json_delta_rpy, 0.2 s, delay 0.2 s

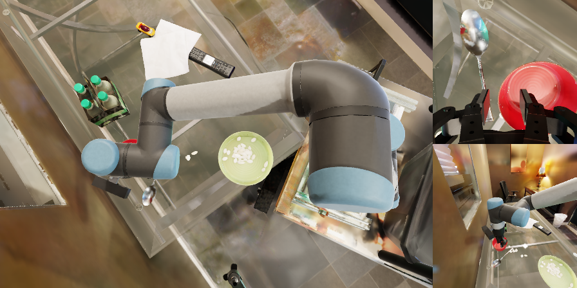R 582 371 107, 0 0 -100, 100 5 0, 34. Camera 335 338 975, 7 -15 -99, -91 -42 0

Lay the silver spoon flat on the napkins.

{"arm": {"position": {"x": -7.5, "y": 3.9, "z": -13.5}, "rotation": {"roll": 0.0, "pitch": -0.1, "yaw": -0.6}}}
